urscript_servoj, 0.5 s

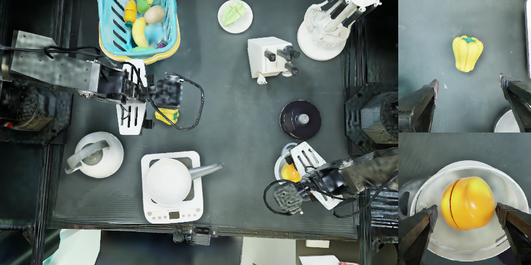R joints 32 -5 46 0 42 0, -146 -237 43, -5 8 -100, 84 54 0, 64. L joints -1 -9 37 1 45 -2, -2 135 111, 0 -29 -96, -100 0 0, 70. Camera -119 21 706, 10 0 -99, 4 -100 0
servoj([0.5524, -0.0879, 0.8050, 0.0023, 0.7387, 0.0050]) # right
rq_move(25) # right
servoj([-0.0219, -0.1505, 0.6372, 0.0097, 0.7819, -0.0340]) # left
rq_move(0) # left

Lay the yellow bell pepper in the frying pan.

servoj([0.5326, -0.2130, 0.7542, 0.0055, 0.9105, -0.0171]) # right
rq_move(28) # right
servoj([-0.0338, 0.0149, 0.6345, 0.0168, 0.6240, 0.1854]) # left
rq_move(1) # left
